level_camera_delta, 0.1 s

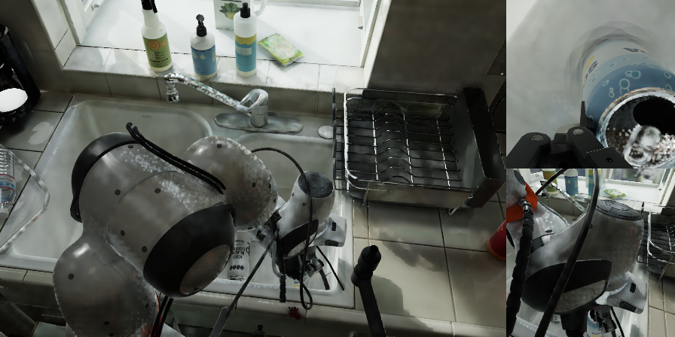R 117 1018 482, 0 100 0, -55 0 84, 60. Camera 919, 0 79 61, 100 0 0

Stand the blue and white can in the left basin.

R499495499500500500499
